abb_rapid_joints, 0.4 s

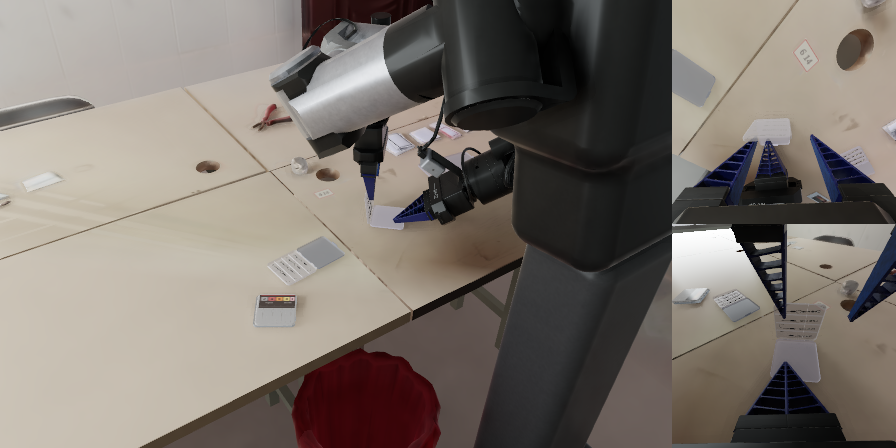R joints -13 -30 55 -97 -13 17 -83, 309 45 12, 50 70 -50, 81 -58 0, 0. L joints -58 28 -52 -80 57 90 -14, 372 62 64, -1 -2 -100, 74 -67 1, 81. Camera -401 645 727, 66 -42 -62, -54 -84 1
T_ROB_R: MoveAbsJ [-12.6,-30.2,54.6,-96.9,-12.9,16.7,-83.4], vmax, fine, tool0;
T_ROB_R: g_MoveTo 0.0;
T_ROB_L: MoveAbsJ [-58.5,27.7,-52.0,-80.3,56.9,89.5,-14.1], vmax, fine, tool0;
T_ROB_L: g_MoveTo 80.9;

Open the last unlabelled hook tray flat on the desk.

T_ROB_R: MoveAbsJ [-12.7,-30.2,54.6,-96.9,-12.9,16.6,-83.4], vmax, fine, tool0;
T_ROB_L: MoveAbsJ [-58.5,27.5,-52.2,-69.5,56.7,83.9,-5.9], vmax, fine, tool0;
T_ROB_L: g_MoveTo 82.2;
